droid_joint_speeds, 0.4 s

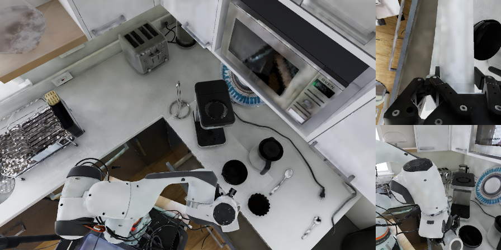R joints -74 -22 5 -139 18 127 24, 212 -424 434, 25 -10 -96, 94 -21 27, 57. Camera 59 -294 1513, 38 15 -91, 36 -93 0

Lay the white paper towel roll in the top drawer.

[-0.14, 0.78, -0.16, 0.40, 0.02, -0.01, 0.01, 0.80]
